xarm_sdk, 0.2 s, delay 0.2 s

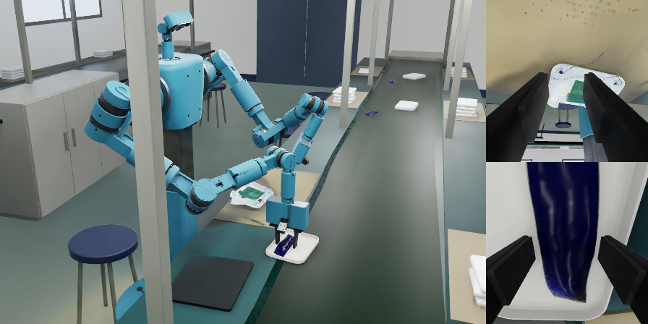R 511 -162 16, 0 0 -100, -99 13 0, 57. L 411 228 126, -41 -8 -91, 17 -99 0, 30. Camera 901 -1678 879, -32 88 -34, 94 34 0
right.set_servo_cartesian([511.1, -162.3, 15.6, -179.9, 0.2, -97.2])
right.set_gripper_position(673)
left.set_servo_cartesian([411.0, 228.2, 126.0, 179.7, 24.8, 9.8])
left.set_gripper_position(356)

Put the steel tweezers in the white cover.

right.set_servo_cartesian([509.6, -161.8, 23.1, -179.9, 0.1, -96.8])
right.set_gripper_position(650)
left.set_servo_cartesian([411.2, 228.4, 125.8, 179.7, 24.8, 9.9])
left.set_gripper_position(346)
